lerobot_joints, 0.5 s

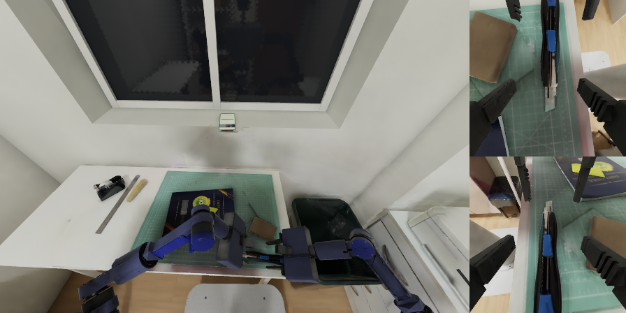R joints -89 62 75 -126 64 75 -54, 303 -126 58, 10 76 -64, 99 -13 0, 70. L joints 46 98 -29 -95 -39 90 24, 319 -39 55, -6 -47 -88, -99 13 0, 70. Base. Camera 131 0 713, 72 1 -69, 1 -100 0
{"right_j1.pos": -88.9, "right_j2.pos": 62.3, "right_j3.pos": 74.7, "right_j4.pos": -125.7, "right_j5.pos": 63.9, "right_j6.pos": 74.8, "right_j7.pos": -53.9, "right_grip.pos": 86, "left_j1.pos": 46.3, "left_j2.pos": 97.9, "left_j3.pos": -29.1, "left_j4.pos": -94.9, "left_j5.pos": -39.2, "left_j6.pos": 90.0, "left_j7.pos": 24.1, "left_grip.pos": 85, "forward.pos": 0.0, "left.pos": 0.0, "turn_left.pos": 0.0}

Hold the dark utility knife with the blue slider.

{"right_j1.pos": -88.4, "right_j2.pos": 64.7, "right_j3.pos": 72.7, "right_j4.pos": -125.2, "right_j5.pos": 60.8, "right_j6.pos": 74.8, "right_j7.pos": -53.0, "right_grip.pos": 0, "left_j1.pos": 47.6, "left_j2.pos": 98.4, "left_j3.pos": -27.4, "left_j4.pos": -92.1, "left_j5.pos": -38.3, "left_j6.pos": 86.8, "left_j7.pos": 25.8, "left_grip.pos": 63, "forward.pos": -0.2, "left.pos": 0.2, "turn_left.pos": 0.0}
